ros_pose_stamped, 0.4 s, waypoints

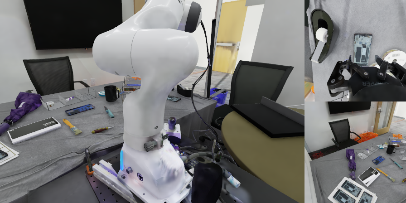R 464 -568 50, 1 0 -100, -26 96 0, 88. Camera -315 224 433, 72 -58 -38, -63 -78 0
pose: {position: {x: 0.4641, y: -0.5677, z: 0.0497}, orientation: {x: -0.133, y: 0.991, z: -0.002, w: 0.002}}
gripper: {position: 0.0880}

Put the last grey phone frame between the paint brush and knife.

pose: {position: {x: 0.4624, y: -0.5678, z: 0.0392}, orientation: {x: -0.130, y: 0.992, z: 0.003, w: -0.002}}
